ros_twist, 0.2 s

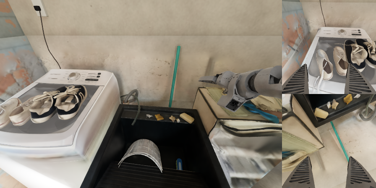R 528 -327 297, 86 -10 -50, 31 88 37, 119. L 384 701 312, 82 -3 -58, -3 -100 0, 118. Base. Head 0 33. Camera 45 23 565, 84 -1 -54, -1 -100 -1

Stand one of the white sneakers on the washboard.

right_twist: {linear: {x: 0.000, y: 0.000, z: 0.000}, angular: {x: 0.00, y: 0.00, z: 0.00}}
right_gripper: {position: 0.119}
left_twist: {linear: {x: 0.000, y: 0.000, z: 0.000}, angular: {x: 0.00, y: 0.00, z: 0.00}}
left_gripper: {position: 0.118}
cmd_vel: {linear: {x: 0.038, y: -0.015}, angular: {z: 0.00}}
head: {pan: 0.00, tilt: 0.00}
